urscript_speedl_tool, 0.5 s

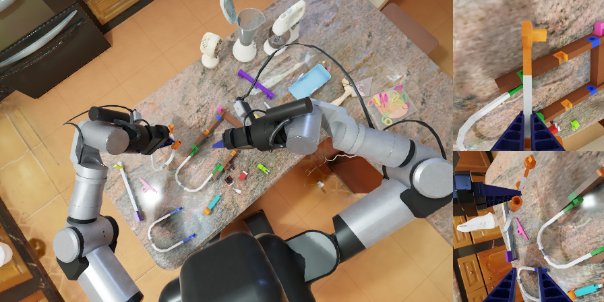R -28 698 137, -74 67 3, 67 73 14, 21. L -195 814 175, 39 90 18, 73 -43 53, 8. Camera 960, 0 99 17, 100 0 0

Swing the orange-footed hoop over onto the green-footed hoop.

speedl(in_tool([0.000, 0.000, 0.000, 0.00, 0.00, 0.00]), a=5) # right
rq_move(203) # right
speedl(in_tool([-0.028, 0.060, -0.003, -0.10, -0.25, -0.64]), a=5) # left
rq_move(255) # left
